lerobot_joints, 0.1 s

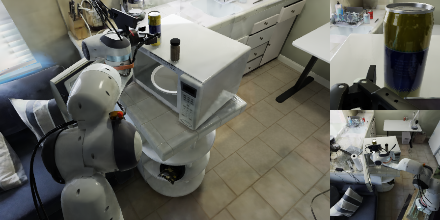R joints 13 24 -15 -80 -82 140 -84, 842 -105 381, 70 -69 -18, -70 -72 0, 87. Camera -57 -133 864, 66 -2 -75, -3 -100 -1
{"j1.pos": 12.7, "j2.pos": 23.7, "j3.pos": -15.4, "j4.pos": -79.5, "j5.pos": -82.3, "j6.pos": 139.7, "j7.pos": -83.9, "grip.pos": 100}

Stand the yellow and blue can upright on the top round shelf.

{"j1.pos": 9.1, "j2.pos": 30.8, "j3.pos": -15.1, "j4.pos": -70.2, "j5.pos": -78.8, "j6.pos": 142.1, "j7.pos": -88.0, "grip.pos": 99}
